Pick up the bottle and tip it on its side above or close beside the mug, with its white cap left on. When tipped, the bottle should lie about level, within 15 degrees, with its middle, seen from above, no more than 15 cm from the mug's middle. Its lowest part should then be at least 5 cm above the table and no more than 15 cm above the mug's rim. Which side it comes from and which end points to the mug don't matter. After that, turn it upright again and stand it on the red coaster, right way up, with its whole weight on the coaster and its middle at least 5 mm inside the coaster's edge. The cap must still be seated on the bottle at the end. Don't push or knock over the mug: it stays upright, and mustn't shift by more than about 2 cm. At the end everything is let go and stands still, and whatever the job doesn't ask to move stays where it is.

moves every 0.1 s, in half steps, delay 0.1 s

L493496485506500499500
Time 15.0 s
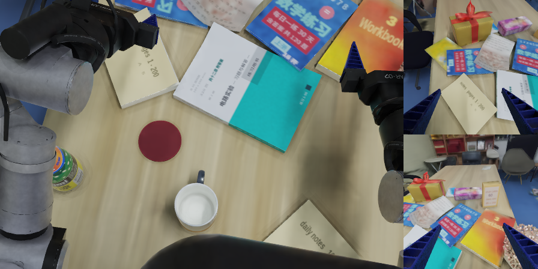C572 R574662345501525597600503498104e564659215 L466664363525558577595501468103e436655256

L484492470511500496500
L474486446517500493500e443518419
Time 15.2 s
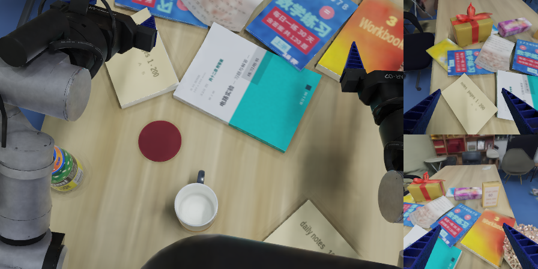C572 R574662345501525597600503498104e564659215 L465663360526555580595501468103e433656251

L465480429523500492500e427514391
L457482410526502495500
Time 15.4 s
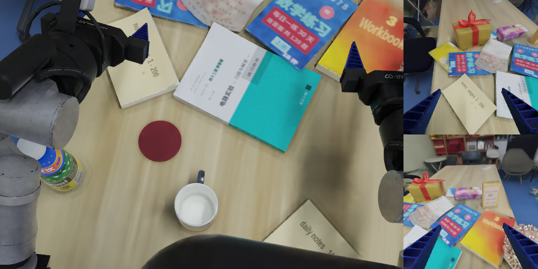C572 R574662345501525597600503498104e564659215 L461661353527547584595501469103e428658240

L453480399525502493500
L449478396521500492500
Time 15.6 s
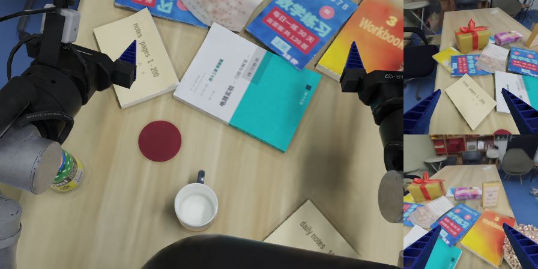C572 R574662345501525597600503498104e564659215 L457659343530537588595501468103e423658225

L447480398517498495500e443446344
L447484400516500497500e439422353
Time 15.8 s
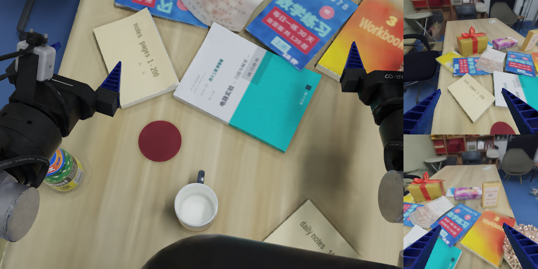C572 R574662345501525597600503498104e564659215 L451656333530530591595501469103e417653208

L453490399511502496500
L451494407509500496500
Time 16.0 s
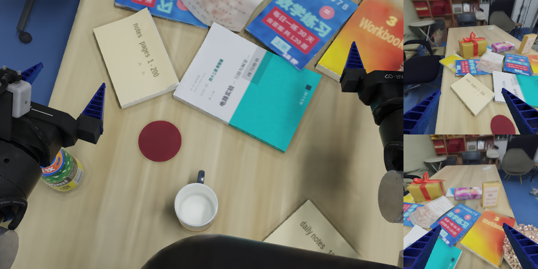C572 R574662345501525597600503498104e564659215 L447654322531524592595500467103e412643194

L456496413508500499500
L459502418
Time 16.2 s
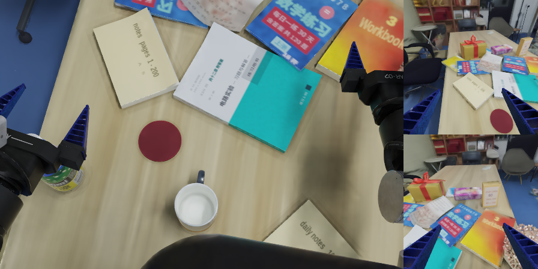C572 R574662345501525597600503498104e564659215 L442653313532520593595501468103e406630184

L463504421502500500500
L463508419
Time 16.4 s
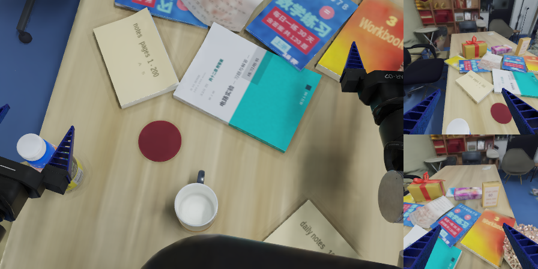C572 R574662345501525597600503498104e564659215 L438652305532518593595501468103e401616179

L460518416500502500500
L455532409
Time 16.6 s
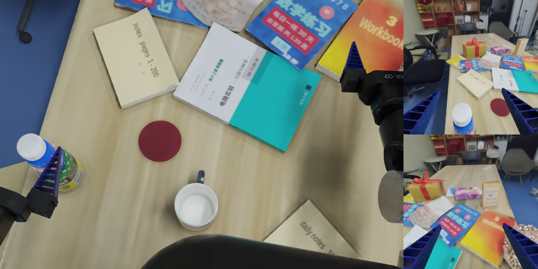C572 R574662345501525597600503498104e564659215 L434653297532516593594501467103e396602179

L452546403494502501500
L454578417490502502500
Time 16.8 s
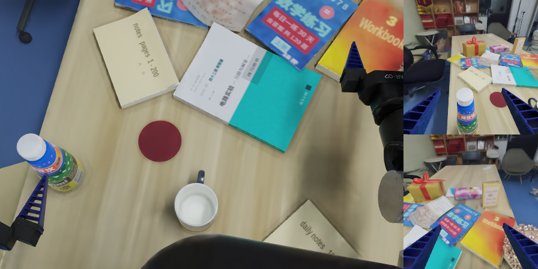C572 R574662345501525597600503498104e564659215 L429657287533517593594501466103e393593180

L461604432488502502500
L478620469488500502500e497570507
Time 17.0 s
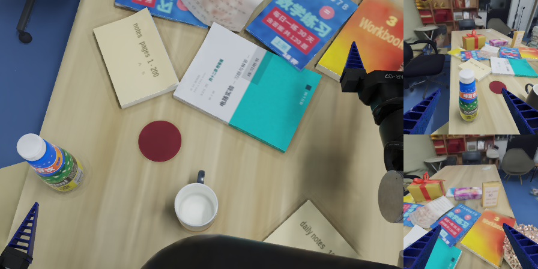C572 R574662345501525597600503498104e564659215 L425667280534521592594500466103e392594182

L494626501491500504500e502598512
L506608521494502501500
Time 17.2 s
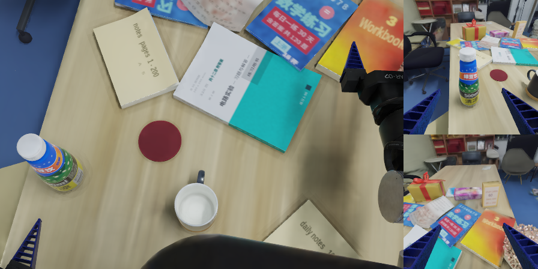C572 R574662345501525597600503498104e564659215 L424680279533525591594500466103e391602183

L509592527
L509566525498500500500
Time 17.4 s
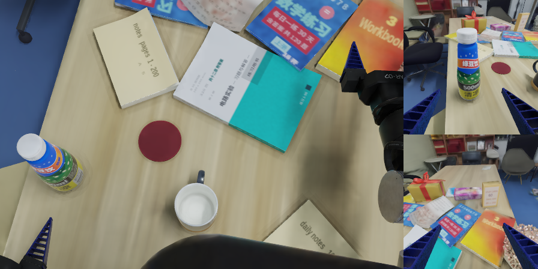C572 R574662345501525597600503498104e564659215 L425690282534526590594500465103e392611186

L508548519496500503500
L506524509
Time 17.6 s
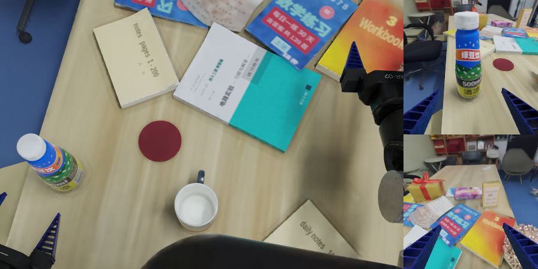C572 R574662345501525597600503498104e564659215 L425695284533528590594500465103e392616187

L503508504
hold
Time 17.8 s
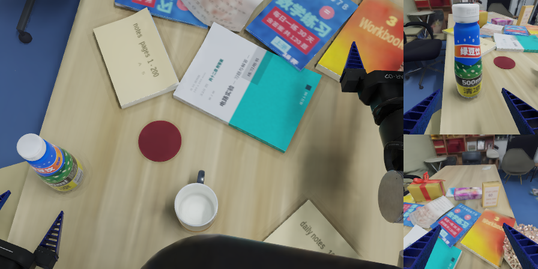C572 R574662345501525597600503498104e564659215 L425696285533528590594500465103e392617188

hold
hold
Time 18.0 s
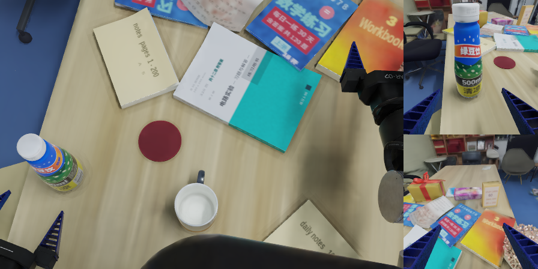C572 R574662345501525597600503498104e564659215 L426696285534528590594500465103e392618188

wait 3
L503508518
L504516536
L510520555
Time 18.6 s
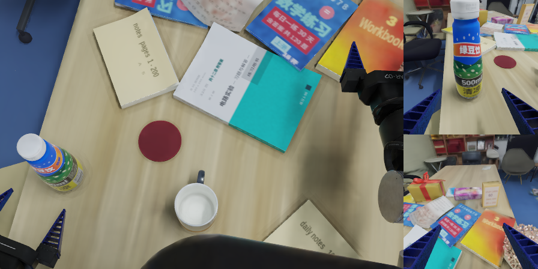C572 R574662345501525597600503498104e564659215 L426698288534528590594501465103e393620190

L515522562
L511510539
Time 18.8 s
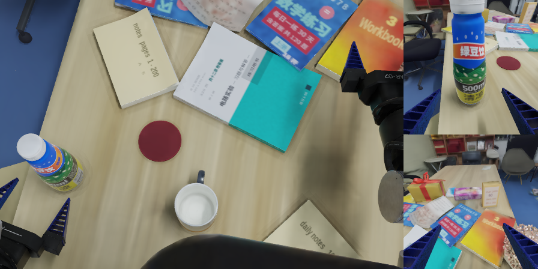C572 R574662345501525597600503498104e564659215 L428700295534528590594501465103e393624192

L510510535
L514518546
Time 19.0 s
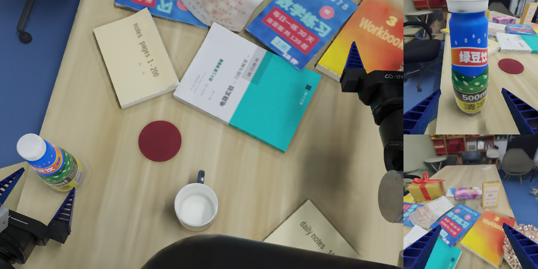C572 R574662345501525597600503498104e564659215 L429702297534528590594501465103e394628195

L517512550
L513510540
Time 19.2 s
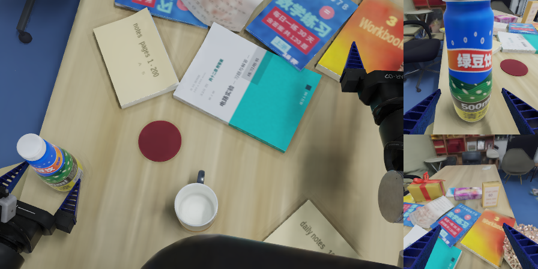C572 R574662345501525597600503498104e564659215 L431703303534528590594501465103e395631197

L510508531
L508506523
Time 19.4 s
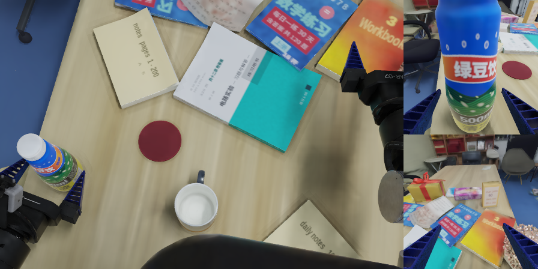C572 R574662345501525597600503498104e564659215 L432704306534528590594501465103e395633199

L504504511500500498460
L501500504500500498460
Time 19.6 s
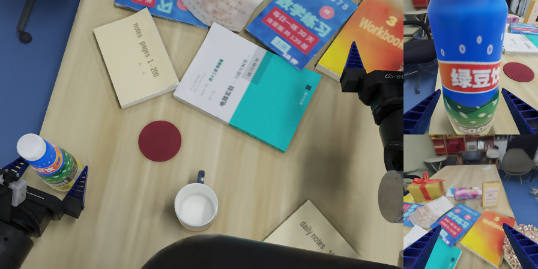C572 R574662345501525597600503498104e564659215 L433704308534528590594500465089e396634200

L498498500500500500460
L498498500500500500460
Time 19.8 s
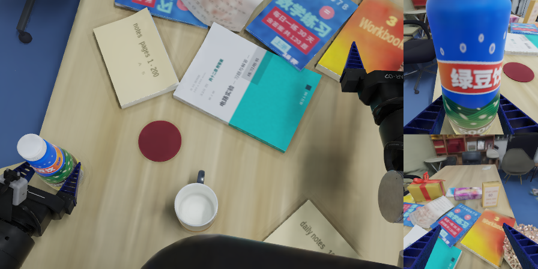C572 R574662345501525597600503498104e564659215 L433705308534528590594500465068e396634200

L498498500500500500460
L498498500500500500460
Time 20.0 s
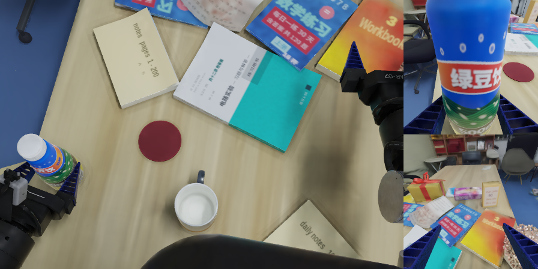C572 R574662345501525597600503498104e564659215 L432705308534528590593500465068e396634200

L498498500500498500460
L500476500
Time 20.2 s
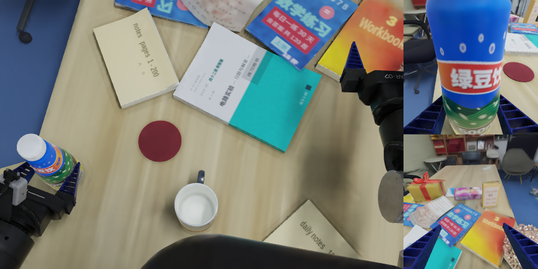C572 R574662345501525597600503498104e564659215 L432704308534528590594500465068e396634200

L502456500
L500440502
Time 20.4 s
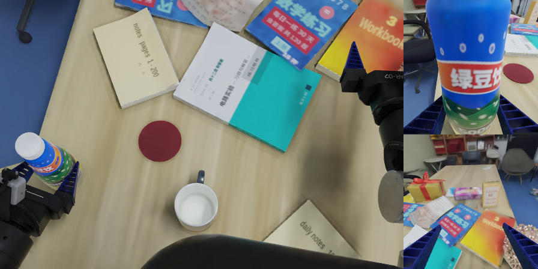C572 R574662345501525597600503498104e564659215 L432700308533528590594500465068e395632198

L498434502
L500458500
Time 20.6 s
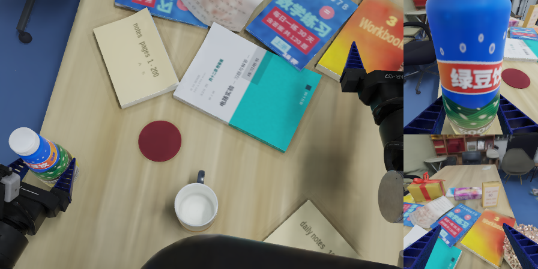C572 R574662345501525597600503498104e564659215 L432694308533528590594500465068e395630196

L500486500
hold
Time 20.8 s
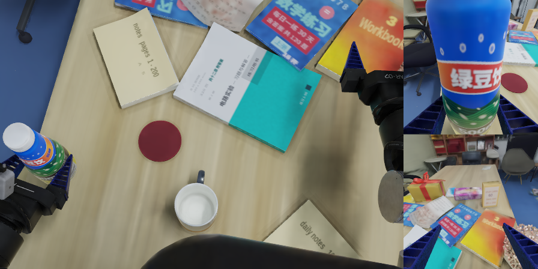C572 R574662345501525597600503498104e564659215 L432692308533528590594500465068e394628195

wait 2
L508494501503504506490
L514488501508506513490
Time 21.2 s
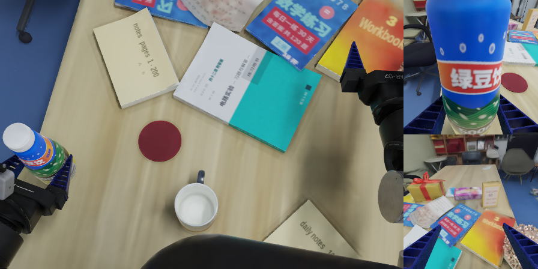C572 R574662345501525597600503498104e564659215 L433691308534528590593502464068e395628194

L525480504512510520490
L533476504513512526490
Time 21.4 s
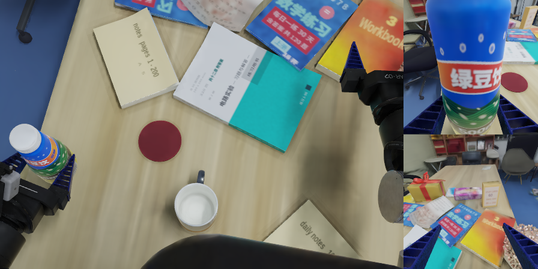C572 R574662345501525597600503498104e564659215 L435690308535527590591511461068e396629194

L540472507518514531490
L544472508519514535490
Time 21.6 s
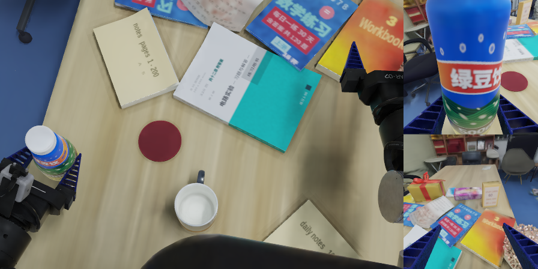C572 R574662345501525597600503498104e564659215 L439687308537526589587524457068e398631192

L546474508519516535490
L548472510521516535490
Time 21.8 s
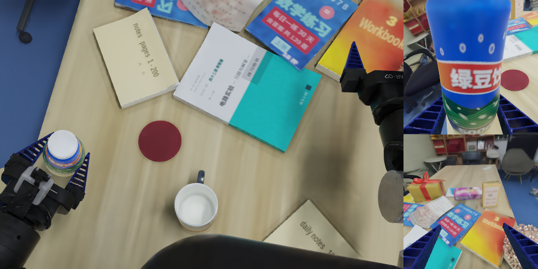C572 R574662345501525597600503498104e564659215 L444684309539525589580539454068e400632191

L548478508521516537490
L548478508521516535490
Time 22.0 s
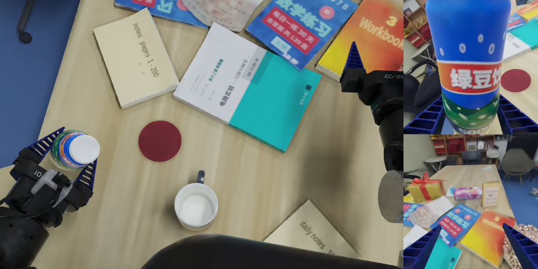C572 R574662345501525597600503498104e564659215 L449682310540524588570554453068e402634191

L548480508519516535490
L548482508519516535490
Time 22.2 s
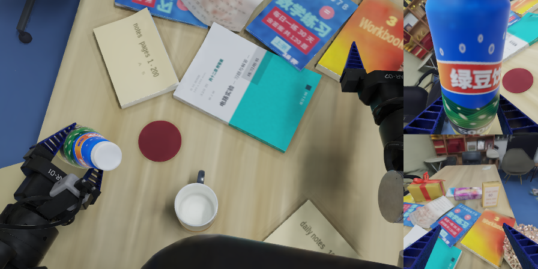C572 R574662345501525597600503498104e564659215 L454681311542524587558567454068e404636191

L546484508519518535490
L546486506519518537490
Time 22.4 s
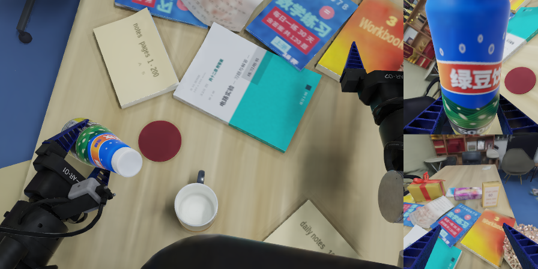C572 R574662345501525597600503498104e564659215 L458679311545524586546577455068e405638192

L546488506521518537490
L546490506521516535490
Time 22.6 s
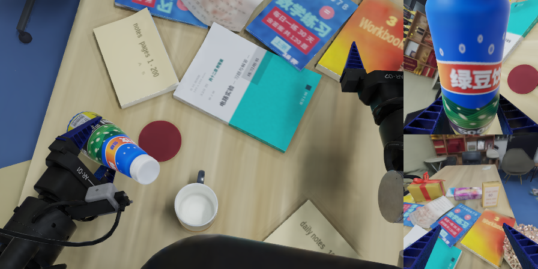C572 R574662345501525597600503498104e564659215 L463678312547524585530586459068e405639194

L544492506519516535490
L544492506519516535490
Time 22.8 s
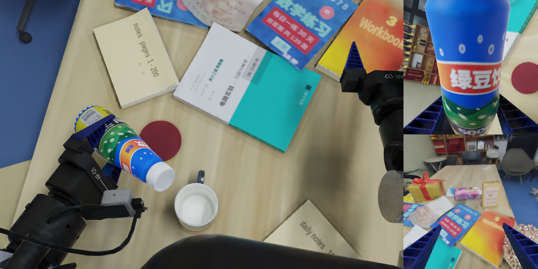C572 R574662345501525597600503498104e564659215 L467678313549525584516592464068e406641195

L542494507521516535490
L540498505519516535490
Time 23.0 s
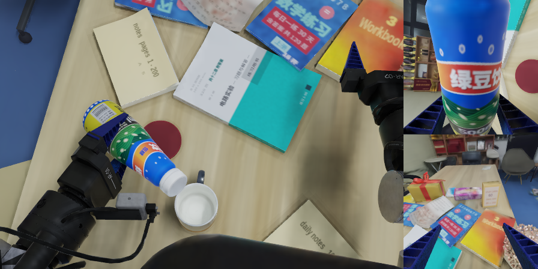C572 R574662345501525597600503498104e564659215 L471677313550525583500596471068e406642198

L533502504516514530490e482506536
L529500503513512524490e478502536
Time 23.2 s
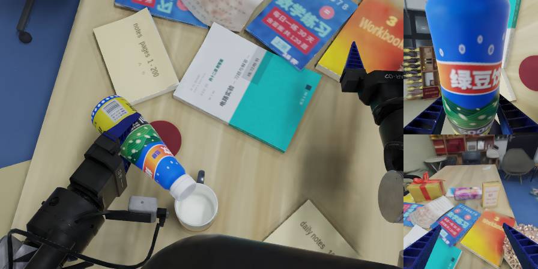C572 R574662345501525597600503498104e564659215 L475677314551526582488596476068e405643201

L523502502510510521490
L519500503506508513490
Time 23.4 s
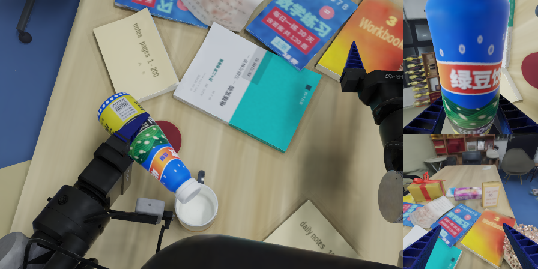C572 R574662345501525597600503498104e564659215 L477677314552528581479596481068e403643204

L510500500503504506490
hold
